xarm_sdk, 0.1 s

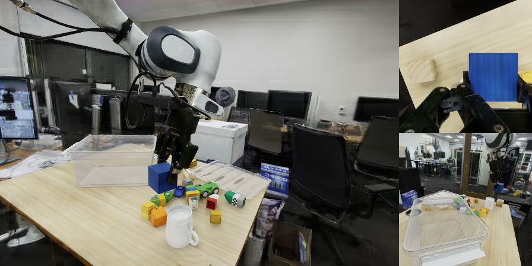R 439 -282 196, -34 7 -94, 24 97 -2, 52. Camera 133 -591 412, 79 56 -24, 59 -81 6
arm.set_servo_cartesian([438.6, -282.2, 195.5, -178.9, -20.1, 165.6])
arm.set_gripper_position(506)

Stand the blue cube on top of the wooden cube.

arm.set_servo_cartesian([427.9, -343.7, 157.1, -180.1, -20.3, 166.5])
arm.set_gripper_position(116)
